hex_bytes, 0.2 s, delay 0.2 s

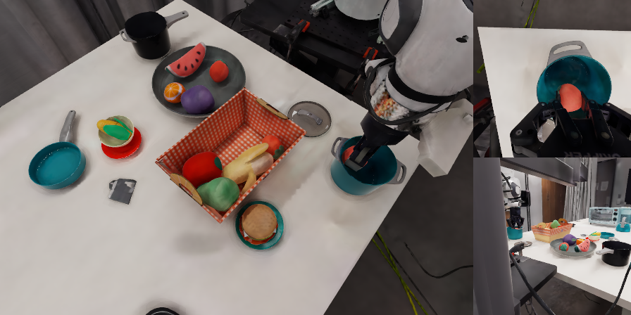R 253 489 246, 2 100 0, -65 1 -76, 39. Camera 550, 0 89 45, 100 0 0

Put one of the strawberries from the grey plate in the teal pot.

8017F98007F97FC809636
